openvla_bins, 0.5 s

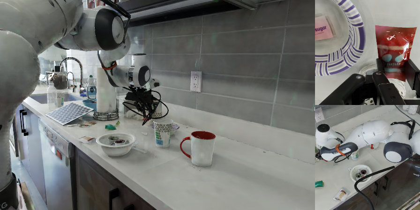R -53 62 1156, 10 87 48, -93 -10 36, 32. Camera 366, 3 -98 -20

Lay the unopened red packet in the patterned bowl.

180 126 106 126 177 138 0
